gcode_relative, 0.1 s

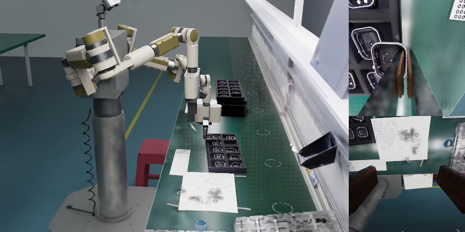R 436 -379 342, 2 -2 -100, -3 -100 2, 84. L 476 91 57, -1 1 -100, -100 -6 1, 4. Camera 516 -1839 869, -10 93 -34, 99 10 0

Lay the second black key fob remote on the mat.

T2 G91 G1 X-22.2 Y5.5 Z1.2 A0.0 B0.0 C0.0 S0.0
